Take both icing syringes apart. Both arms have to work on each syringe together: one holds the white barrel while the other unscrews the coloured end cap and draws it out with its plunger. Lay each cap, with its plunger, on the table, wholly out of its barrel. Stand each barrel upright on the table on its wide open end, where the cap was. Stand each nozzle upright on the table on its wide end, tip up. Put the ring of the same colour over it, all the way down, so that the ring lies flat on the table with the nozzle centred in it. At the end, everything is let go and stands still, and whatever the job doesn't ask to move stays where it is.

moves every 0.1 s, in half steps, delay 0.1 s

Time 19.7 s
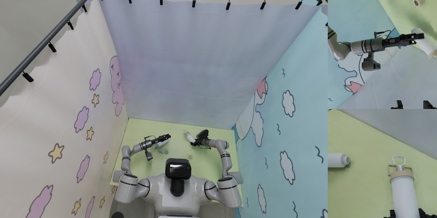C557 R550815373455581539575510565042e588747288 L499775369593500538476578558041e428751291

R490412520542442491490
R483424522551434489490
R480432526555436490490
R480432528557438489490
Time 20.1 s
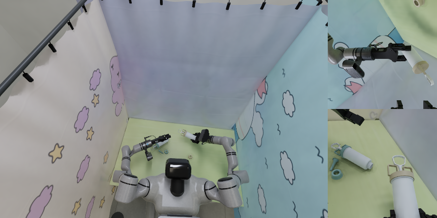C557 R547799376443571541537479590042e595743289 L499775369593500538476578558041e428751291

R478434527560442488490
R476434527563444489490
R479442523558452491490
R481448522552458492490
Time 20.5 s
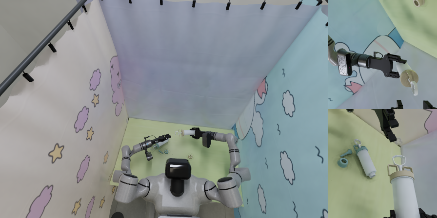C557 R542786381431558543494436577042e596740293 L499775369593500538476578558041e428751291

R485462517537472494490
R489472511523484498490
R495486505513492499490
R499494502
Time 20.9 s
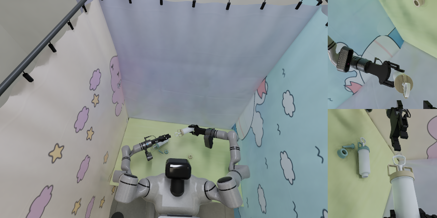C557 R540779384425551542478420556042e596739296 L499775369593500538476578558041e428751291

hold
hold
L524504505503500503486
L547508509505500504486
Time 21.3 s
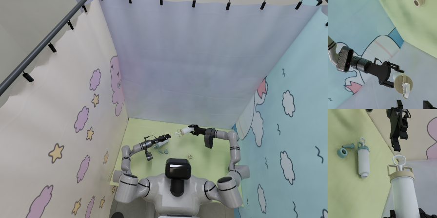C557 R540779384425550543478420555042e596739296 L500776369592501538475577558038e429751291

L571506514506502502491
L578506518504502501500
L570502517
L558502514
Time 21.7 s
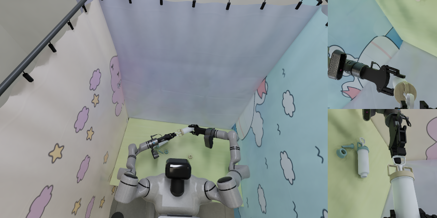C557 R539778384425550543478420555042e596739296 L512777373592501538474575561027e435751294

L542500512
L531498509e502494515
L515498504e493496509
L498498506
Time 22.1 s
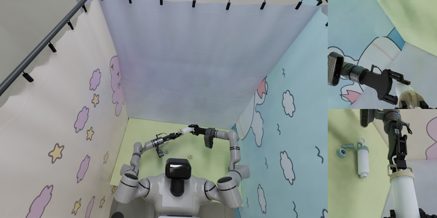C557 R539778384425550543478420555042e596739296 L521777375593501537475575561027e438751298

hold
hold
hold
L500500500500500500473
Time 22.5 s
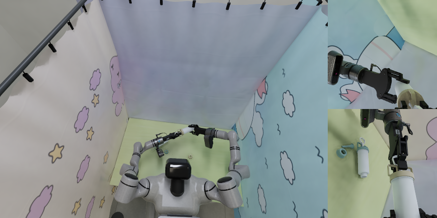C557 R539778384425550543478420555042e596739296 L520777375593501537474575561027e438751298

L500500500500500500473
L500500500500500500485
L500500500500500500493
L500500500500500500493
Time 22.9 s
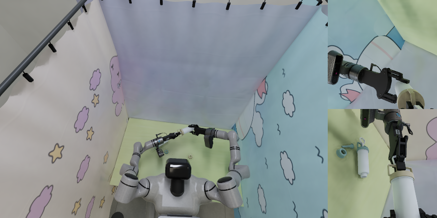C557 R539778384425550543478419555042e596739296 L520777375593501538474575561009e438751298

L500500500500500500493
L500500500479500492493
L500500500457500484493
L500500500431498472493
L498500499413498463493
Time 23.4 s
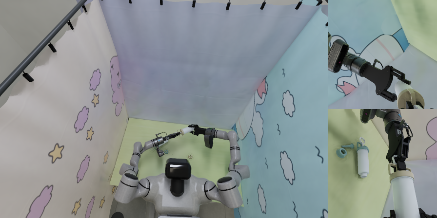C557 R540778384425550543478419555042e596739296 L521777375593502537482590541009e437750298

L498500499409498462493
L498500501408498464493
L498500501408498464493
L498500501409498462493e479492507
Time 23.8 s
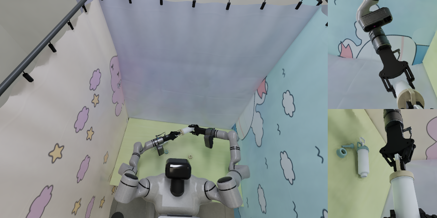C557 R540778384425550543478420555042e596739296 L521777375593502537510595471009e435750298

L494500498407498462493e478490506
L492498500408498464493
L454498485435498473493
L415500468459498482493
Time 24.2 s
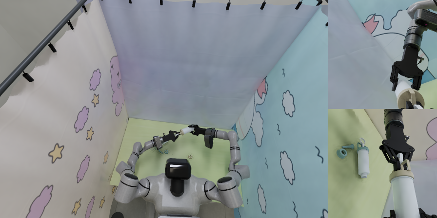C557 R539778384424550542478420555042e596739296 L519777374593501537532550419009e430749298

L393502460481498493493
L387502458
L408502466
L432502477
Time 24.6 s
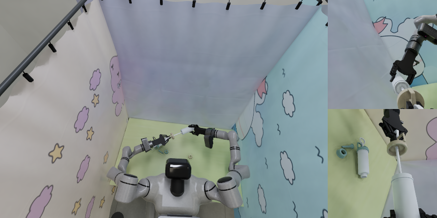C557 R539778384425550543478420555042e596739296 L499777366593501538534538414009e420747291

L466500488
L488500499
hold
hold
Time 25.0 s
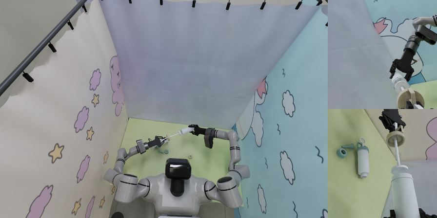C557 R539778384425550543478420555042e596739296 L493777364593501538534538414009e416746288

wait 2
R498506499508498494490 L478510504501490502493
R498510499515494490490 L456520509502482507493
R499518496526492482490 L426538513501468511493
R499522496534490476490 L404546517504460516493
